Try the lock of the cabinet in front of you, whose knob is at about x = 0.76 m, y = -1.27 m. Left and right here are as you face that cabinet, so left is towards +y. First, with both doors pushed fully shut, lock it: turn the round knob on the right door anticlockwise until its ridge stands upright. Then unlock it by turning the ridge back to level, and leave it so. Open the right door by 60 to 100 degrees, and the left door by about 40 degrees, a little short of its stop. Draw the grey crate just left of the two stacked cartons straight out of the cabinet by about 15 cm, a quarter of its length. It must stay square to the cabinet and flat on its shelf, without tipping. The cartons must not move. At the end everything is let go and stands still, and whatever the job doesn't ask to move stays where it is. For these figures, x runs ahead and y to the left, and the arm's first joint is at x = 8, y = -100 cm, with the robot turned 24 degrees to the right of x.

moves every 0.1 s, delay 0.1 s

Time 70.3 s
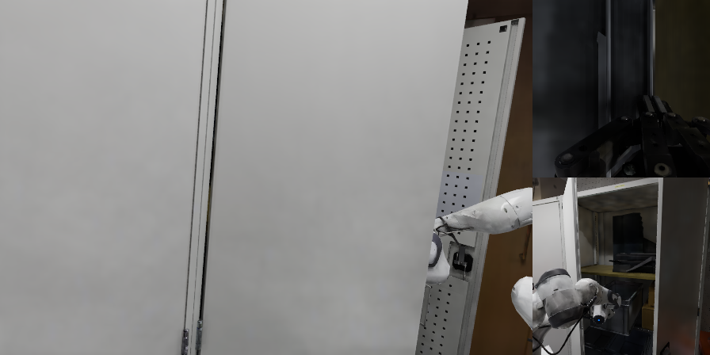C506 R565591523401501517500400501004e717529477

R499499499500500500527
R499499500500500500527
R499499500500500500526
R500500503500501500517
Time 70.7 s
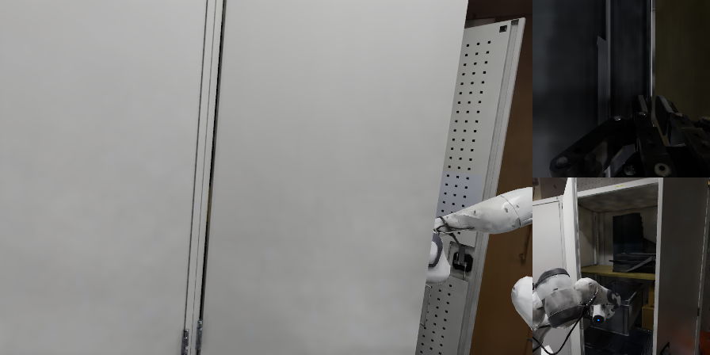C506 R565590522401501516499400500023e717529477

R500500505500501500508
R500500505
R499500505
R499500504
R499500504
R499500504
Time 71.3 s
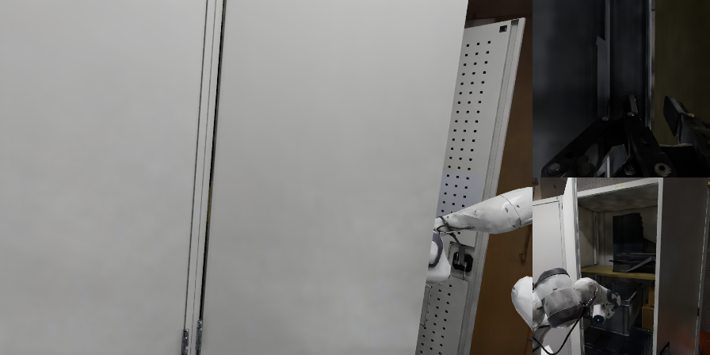C506 R566590522401501517500400500031e717528476

R499501503
R499501502
R503502501
R507502500500499500500
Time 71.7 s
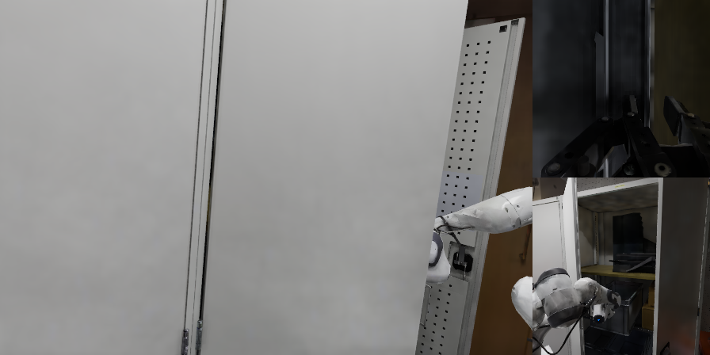C506 R566590523401500517500400500031e718528476

R514501499500498500500
R522501499500496500500
R529500497499495500500
R531499495499495500500
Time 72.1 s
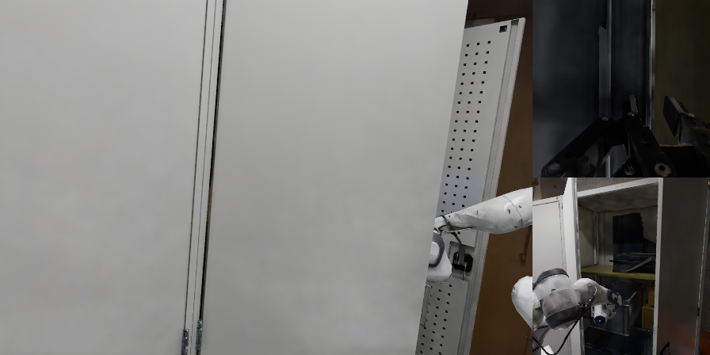C506 R569591525401501516499400500031e719528475

R527497493499496501500
R523496491500496501500
R518496490500496502500
R514495490500496502500
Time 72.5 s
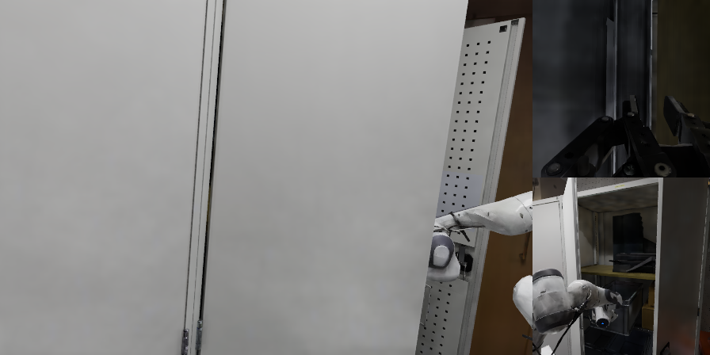C506 R577592526401503513497400500031e724528471

R512494491499497503500
R509493491500497503500
R510493492500497503540
R510493492500497503540
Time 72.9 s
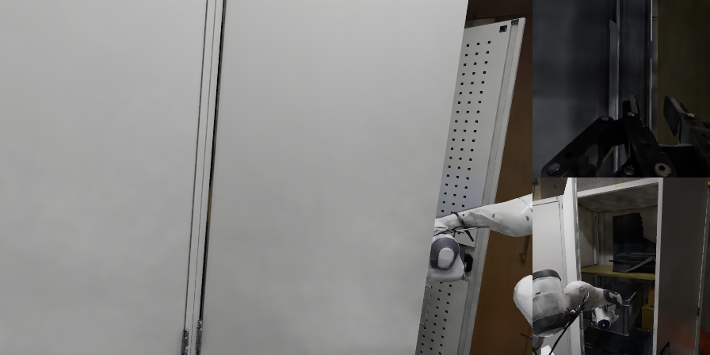C506 R580592525401503511497400500032e726528469

R511493493500497503540
R509493493500498503540
R506493492500498503536
R504493492500499503528
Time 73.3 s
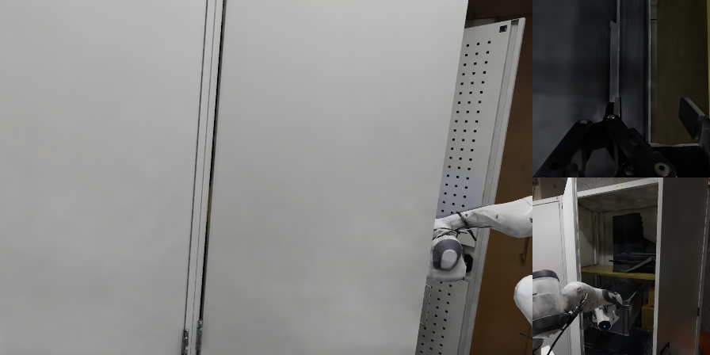C506 R582592525401503510497400500068e728528468

R502493492500499502519
R502492493500499502511
R502493493
R502494495
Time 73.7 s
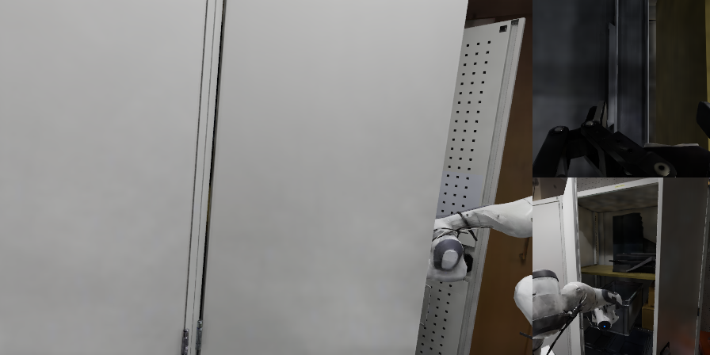C506 R582591524400502509498400500087e728528467

R502497497
R502499499
hold
hold
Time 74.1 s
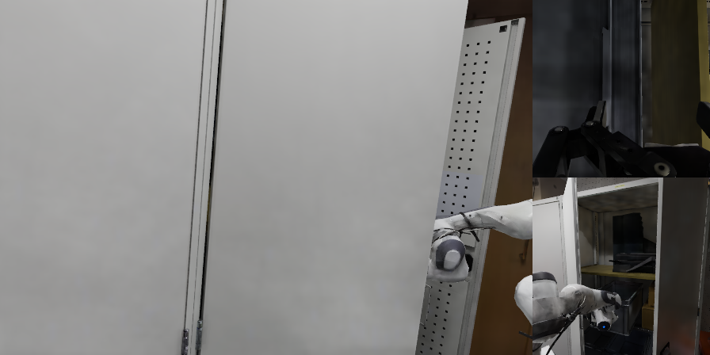C506 R583590523400500509500400500087e731530467

hold
R499501500
R499501500
hold
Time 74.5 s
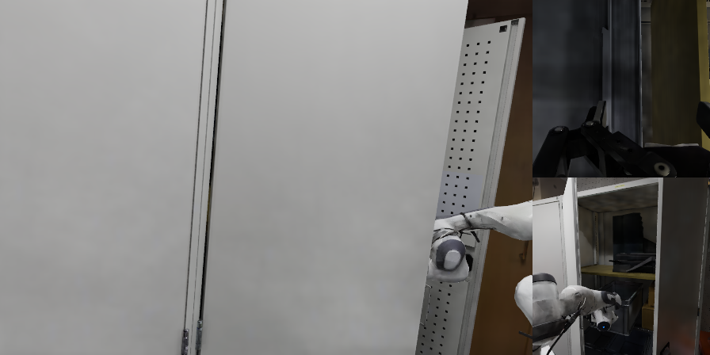C506 R583590523400500509500400501087e731531467

R499502500
R499502500
hold
hold
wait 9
